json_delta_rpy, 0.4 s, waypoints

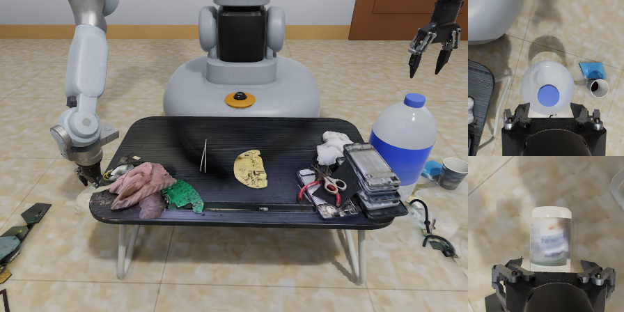R 396 -434 38, -21 -19 -96, 52 81 -27, 100. L 320 461 403, -2 3 -100, -28 96 3, 71. Camera 1103 11 716, -80 -3 -59, -3 100 -1

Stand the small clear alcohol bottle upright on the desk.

{"right": {"position": {"x": -5.8, "y": -3.7, "z": -12.1}, "rotation": {"roll": 0.0, "pitch": 0.6, "yaw": 0.5}, "grip": 0.54}, "left": {"position": {"x": -0.1, "y": -0.1, "z": -0.2}, "rotation": {"roll": -0.3, "pitch": -0.1, "yaw": -0.4}, "grip": 0.71}}
